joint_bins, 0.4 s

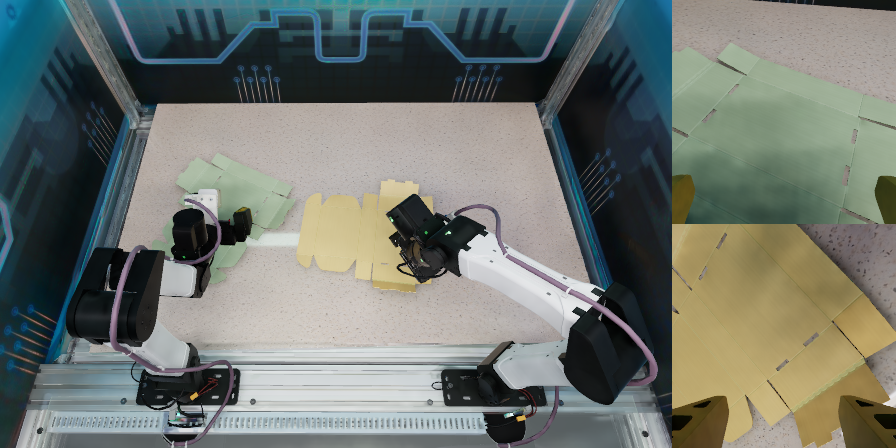R joints 40 76 53 -45 14 92, 250 -146 110, 42 5 -90, -72 -58 -37, 55. L joints -3 91 20 47 3 -5, 377 273 66, 90 -11 -42, -7 -99 10, 93. Camera -167 7 946, 50 0 -86, 0 -100 0

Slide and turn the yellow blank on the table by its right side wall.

137 123 122 129 124 150 149 128 128 128 128 128 128 255
